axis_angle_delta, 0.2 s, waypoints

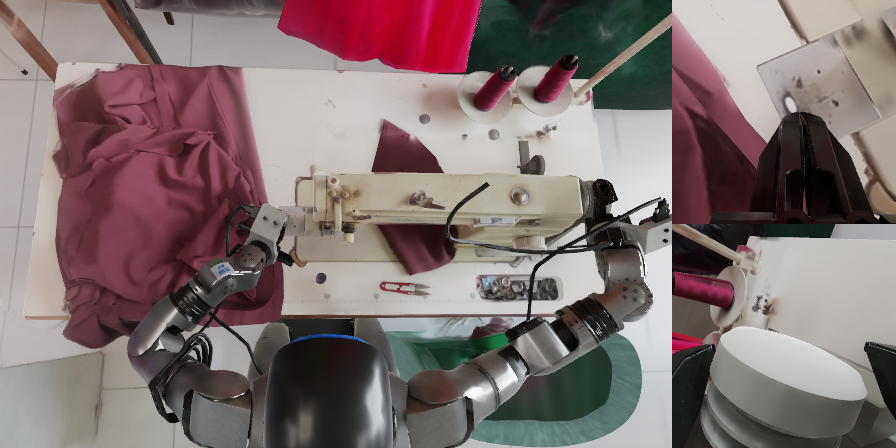R 312 -480 175, 74 -33 -59, -68 -35 -65, 82. L 291 85 12, 59 -33 -74, -44 -90 5, 0. Camera 130 28 859, 20 -6 -98, 0 -100 7

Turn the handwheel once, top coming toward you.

right position: -1.6 -0.6 -2.5; rotation: -0.14 0.86 -0.49 1.7
left position: -1.1 1.1 -1.6; rotation: 0.68 0.73 -0.01 4.3
